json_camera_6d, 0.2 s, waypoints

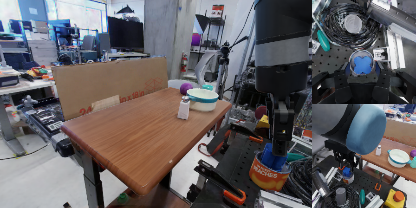R 248 75 321, 16 96 25, -50 30 -81, 50. Camera 251, 6 -92 -38
{"arm": {"position": [0.248, 0.075, 0.321], "rotation": [0.848, -0.008, -0.530, -0.504, 0.296, -0.811], "gripper": 0.050}}

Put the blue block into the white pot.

{"arm": {"position": [0.248, 0.089, 0.327], "rotation": [0.846, -0.009, -0.532, -0.507, 0.294, -0.811], "gripper": 0.050}}
